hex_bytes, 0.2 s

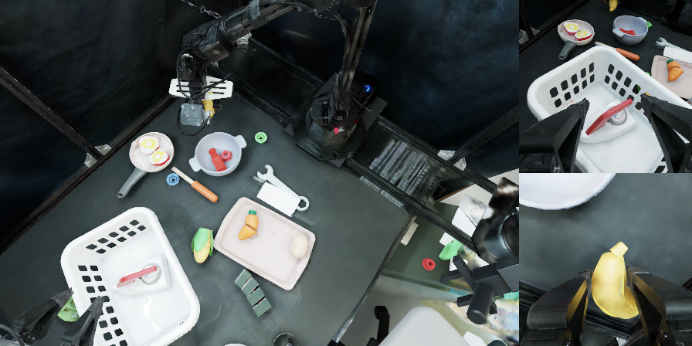R -135 646 463, 2 100 3, -100 2 9, 31. L -294 515 -11, 27 40 88, 96 -17 -22, 52. Camera 707, 0 92 39, 100 0 0

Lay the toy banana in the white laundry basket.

85D7FA7017737C08B4AB782B83683379E7EC85120D
